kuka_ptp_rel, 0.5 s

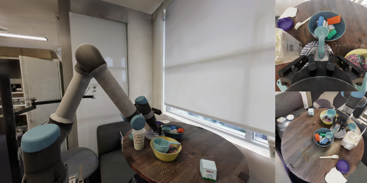R joints -189 -64 120 -175 -83 -11, 630 61 65, 49 3 -87, 7 -100 0, 46. Camera 166 -551 430, 44 89 -9, 89 -45 -1

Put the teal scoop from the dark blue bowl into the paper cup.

PTP_REL {A1 0.08, A2 0.67, A3 -0.12, A4 -0.59, A5 -0.13, A6 0.22}
